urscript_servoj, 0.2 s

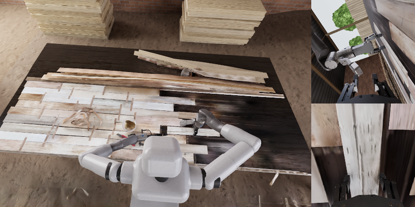R joints 98 54 -123 -97 23 36 55, 395 -271 40, 0 0 -100, 100 2 0, 60. L joints -23 51 68 -102 73 -15 30, 316 -35 119, 21 -98 0, 30 6 -95, 30. Camera -95 41 1256, 51 1 -86, 7 -100 2
servoj([1.7050, 0.9360, -2.1475, -1.7013, 0.3975, 0.6273, 0.9618]) # right
rq_move(45) # right
servoj([-0.4071, 0.8967, 1.1839, -1.7843, 1.2764, -0.2684, 0.5163]) # left
rq_move(150) # left

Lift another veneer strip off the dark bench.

servoj([1.7853, 1.1034, -2.1979, -1.7470, 0.2820, 0.4967, 0.9694]) # right
rq_move(83) # right
